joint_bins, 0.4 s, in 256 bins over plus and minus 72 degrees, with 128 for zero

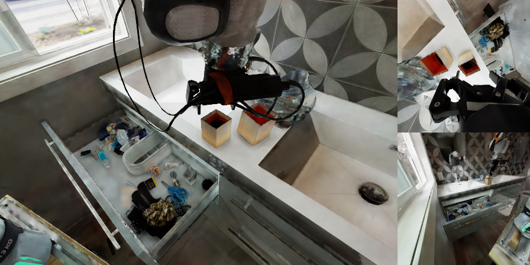R joints -29 8 -11 -113 19 121 -87, 488 -331 125, 18 19 -97, -61 79 4, 88. Camera 118 -495 448, 61 36 -71, 46 -89 -6

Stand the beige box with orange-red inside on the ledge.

118 154 131 169 130 106 103 255
